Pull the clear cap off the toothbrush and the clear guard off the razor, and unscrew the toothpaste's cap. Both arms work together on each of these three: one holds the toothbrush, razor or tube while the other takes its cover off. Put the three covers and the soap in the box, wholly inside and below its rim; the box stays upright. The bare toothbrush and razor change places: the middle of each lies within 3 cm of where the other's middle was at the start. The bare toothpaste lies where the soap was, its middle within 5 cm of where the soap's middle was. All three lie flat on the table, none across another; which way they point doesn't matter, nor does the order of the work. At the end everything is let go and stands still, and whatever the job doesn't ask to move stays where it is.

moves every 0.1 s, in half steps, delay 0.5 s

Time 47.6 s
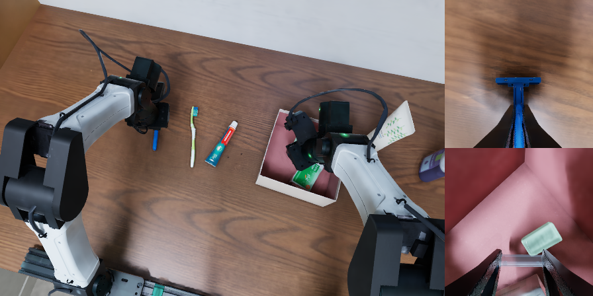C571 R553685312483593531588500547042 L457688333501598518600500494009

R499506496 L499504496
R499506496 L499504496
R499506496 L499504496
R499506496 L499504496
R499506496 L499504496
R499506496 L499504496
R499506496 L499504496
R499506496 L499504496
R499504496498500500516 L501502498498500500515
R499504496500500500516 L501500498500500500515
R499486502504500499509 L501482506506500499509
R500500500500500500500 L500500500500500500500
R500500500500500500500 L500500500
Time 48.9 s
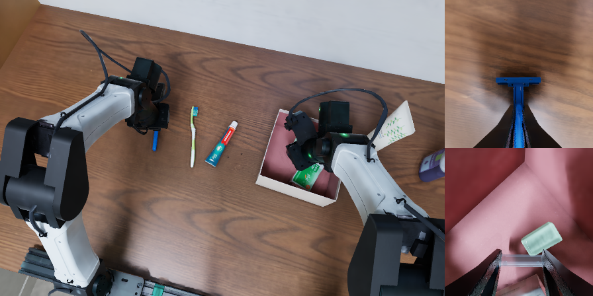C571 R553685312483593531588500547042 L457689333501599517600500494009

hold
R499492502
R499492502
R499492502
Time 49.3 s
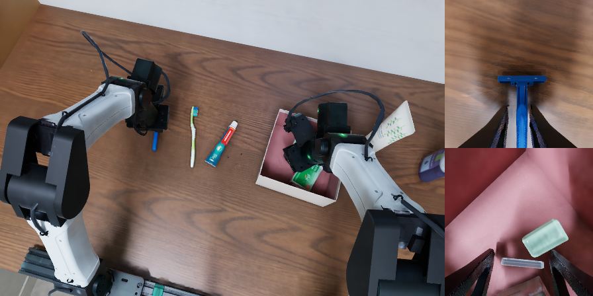C571 R553688311483594529588501547057 L456690332500599515600501495023

R499492502
R499492502
R500494502
R501488504 L501494504502500500500
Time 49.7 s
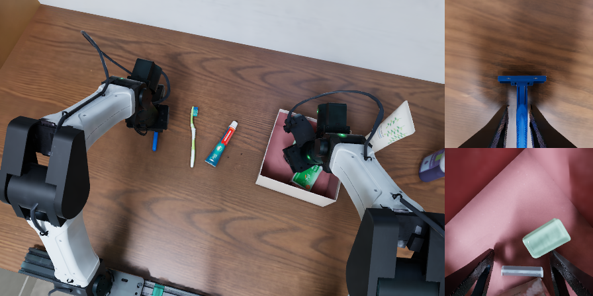C571 R553688311483594528588501547057 L456690332500599515600501495023

R499484504504500501500 L501488506504500499500
R499458513510500499500 L503462512512500497500
R501432518516500500500 L507436519517500496500
R503386526526500497500 L505398521527504491500
R501342537534500497500 L503360528538510486500
R502308539543500497500 L494334518548530477523
R502296539547500498500 L482332503551550473523
R485330529535510501495 L468350481555570474511
R465364525522520505495 L469364469560586476500
R432432526501544510493 L480374454570596484500
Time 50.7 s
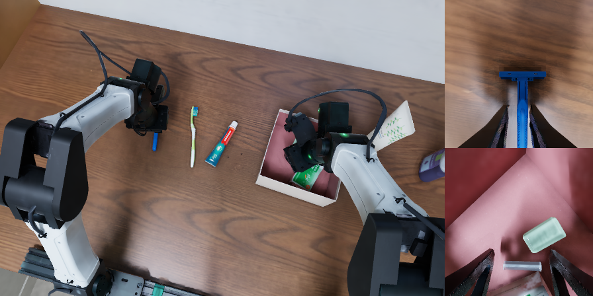C571 R553683311484594531588500547057 L456687332500599517600501494023

R400480528487564516495 L489374449580600490500
R383520528482582517500 L500376442590598498500
R384552521477594514500 L505378439598594504500
R388558512484602508500 L511386437602588511500
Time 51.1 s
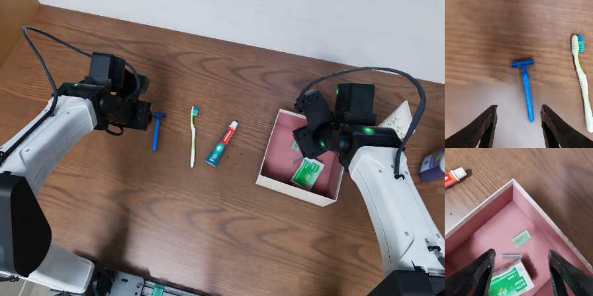C571 R553659317486587546589491545054 L451669329517593533596491475045

R389548510495604503500 L513394437603582517500
R393536502506602500500 L516410449591566518500
R398532497516598498500 L517424461576552516500
R425520498520582499500 L515438480554536511500
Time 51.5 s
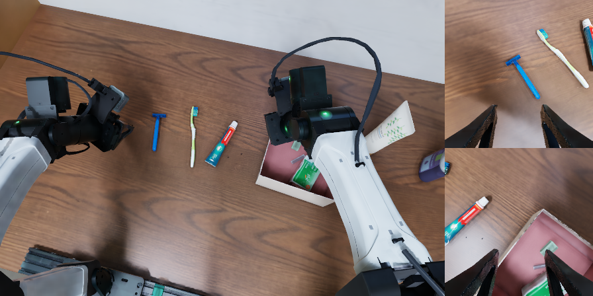C571 R534658319492591541597498524048 L445657319540578549578499437045

R449508501522568498500 L512448491537524507500
R482492509519548501500 L510454498528514505500
R502482516517532502500 L506456500524508504500
R508480515513520501500 L504458501521506503500
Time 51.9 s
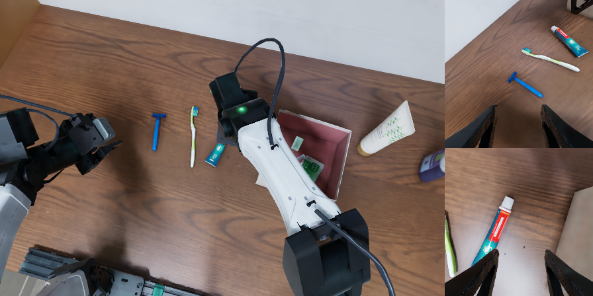C571 R512670317510595530598495483048 L444647309555558560553531421045

R507482513510512499500 L502458501521506503500
R505482513508510500500 L502466500517504502500
R505482511508508500500 L500478502511502501500
R502486510506506500500 L500488502
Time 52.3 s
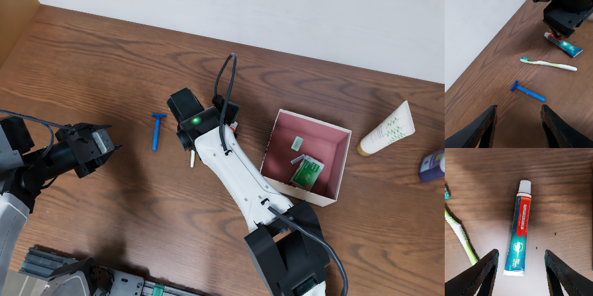C571 R502675315520593531590495458048 L445645307560553560544541420045

R503494505 L499496502
R501494504 L499496502
R500496502
R500496502
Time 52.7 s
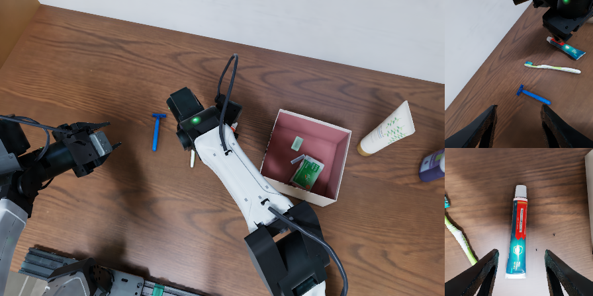C571 R503674316522592533588496453048 L446641307561548563542548423045

R500496502
R499496502
R499496502
hold
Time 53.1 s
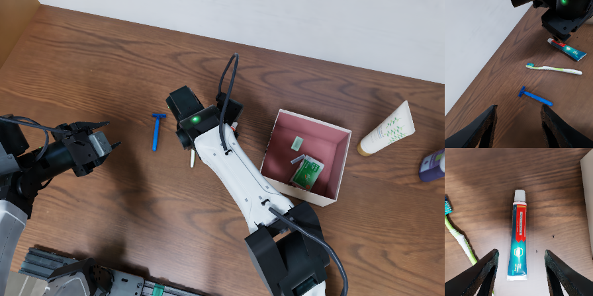C571 R503673317523591534587497451048 L446641307561548563541549423045

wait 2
R503512505
R505522511
R512548524
R520576530495500497500
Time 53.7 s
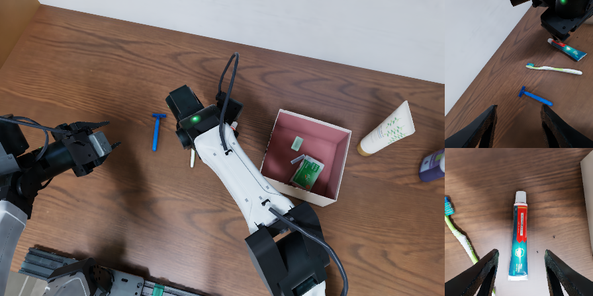C571 R503673317522591534587497451048 L446640307561548563541549423045

R522592523491500496500
R519590518491498496500
R508562508496496499500
R502542500496496499500
R501532489493496498500
R504532484491496496500
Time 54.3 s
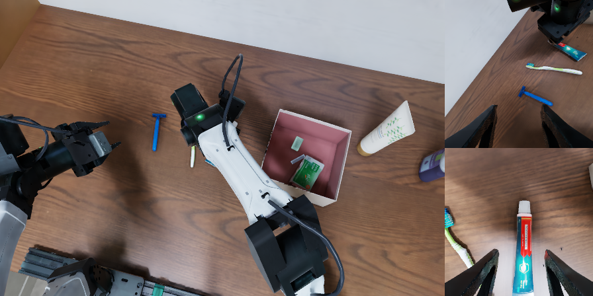C571 R504678322522591536586499449048 L446640307561547563541549423045

R504532484491496498500
R504532484491496498500
R504532484491496496500
R506534482489496497500
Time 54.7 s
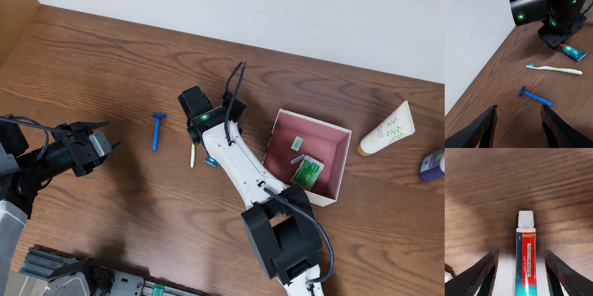C571 R506685325522590537585500448048 L446640307561548563541549423045

R504530484491496498500
R503522487493498498500
R500512494
hold
hold
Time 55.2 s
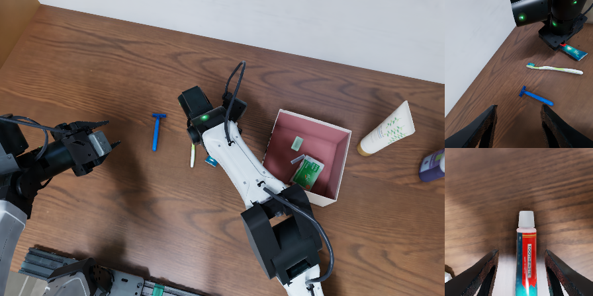C571 R506686325522590536586500448048 L446640307561548563541549423045

hold
R498502499
R497504497
R497506495
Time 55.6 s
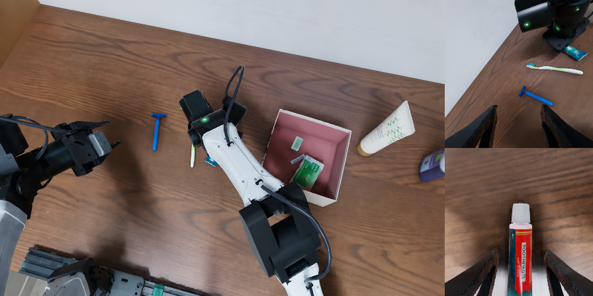C571 R506689323523591534586497449048 L446640307561548563541549423045

R496508493
R498508492498500500494
R498508490498500500494
R499508490498500500488
R501508487496500499488
R505508486495500497488
R505506486495500497488
R505506488495500497488
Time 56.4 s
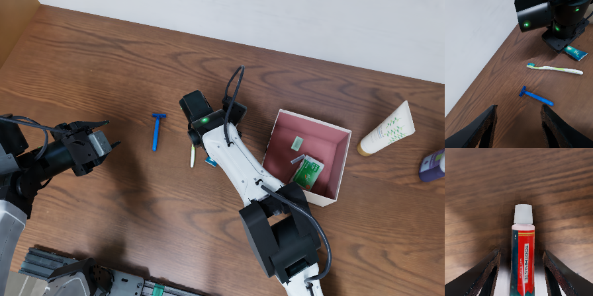C571 R506689324522591535586498449044 L446640307561548563541549423045

R507506488495500497488
R505506488495500497488
R505506488495500497488
R504506491498500499494
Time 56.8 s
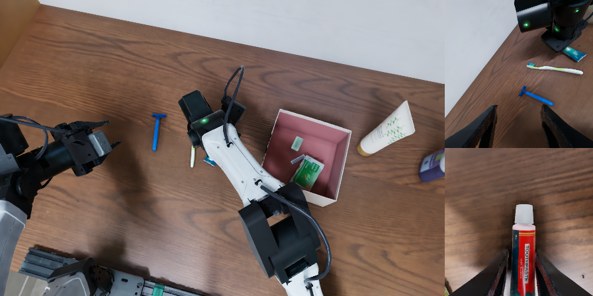C571 R505689324521591536586500450026 L446640307561548563541549423045

R504506491498500499494
R501490498500500500494
R497474503502500501504
R492436510510500506500
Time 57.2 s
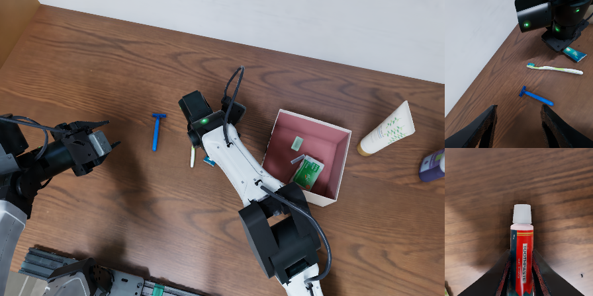C571 R505689324521591536586499450021 L446640307561548563541549423045

R487396522517500510500
R481352532526500514500
R474310544536500520500
R475296550536484522500
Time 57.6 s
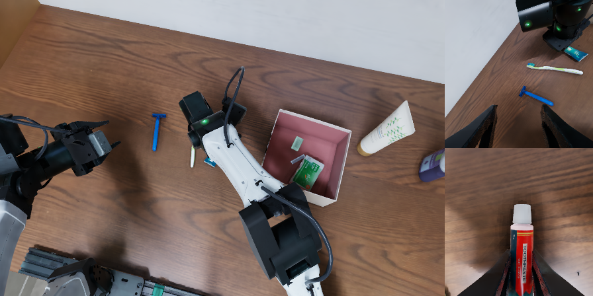C571 R506689323522591535586498450021 L446640307561548563541549423045

R480302544530470521500
R495354520508438515500 L512500499502510501500
R507400504492412508500 L526498496503518503500
R510430489484388508500 L558494491509540504500
